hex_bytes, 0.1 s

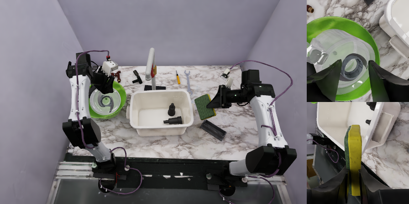R 249 694 413, -76 57 32, 65 69 32, 13. L -253 711 543, 47 76 44, 68 1 -73, 49. Camera 974, -2 85 53, 100 3 0

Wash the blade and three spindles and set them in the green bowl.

800800800800800800FFF81C8AA83A7D682085C692
